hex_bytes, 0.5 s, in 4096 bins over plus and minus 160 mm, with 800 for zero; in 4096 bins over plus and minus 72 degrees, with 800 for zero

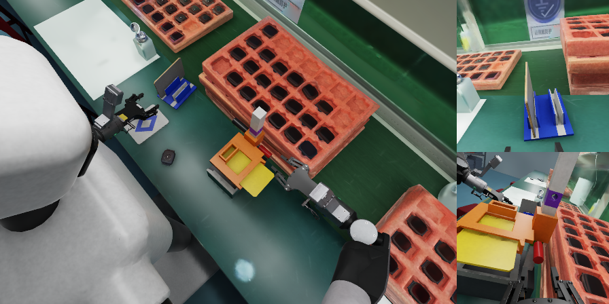R 146 697 216, -69 16 71, 66 -26 70, 32. L -282 796 477, 50 41 76, 79 14 -60, 63. Camera 851, 0 94 34, 100 0 0

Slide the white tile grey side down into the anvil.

8008008008008008008AF8039B790668B5C1803160
